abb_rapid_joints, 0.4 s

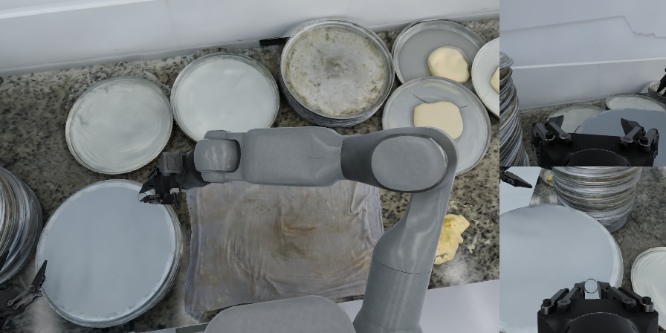R joints 62 76 -97 101 103 -17 -18, 406 203 302, 2 65 -76, 100 2 5, 21. L joints 92 -70 -104 -117 -24 30 77, 291 459 329, 91 -35 -23, -36 -93 -1, 89. Camera 110 -14 1284, 32 -4 -95, -13 -99 0
T_ROB_R: MoveAbsJ [61.7,75.5,-97.1,101.2,102.5,-17.1,-18.2], vmax, fine, tool0;
T_ROB_R: g_MoveTo 21.2;
T_ROB_L: MoveAbsJ [91.8,-70.1,-103.6,-117.4,-24.3,29.9,77.0], vmax, fine, tool0;
T_ROB_L: g_MoveTo 89.4;

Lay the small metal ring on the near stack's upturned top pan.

T_ROB_R: MoveAbsJ [61.5,82.6,-94.3,103.1,107.0,-16.8,-15.9], vmax, fine, tool0;
T_ROB_R: g_MoveTo 0.0;
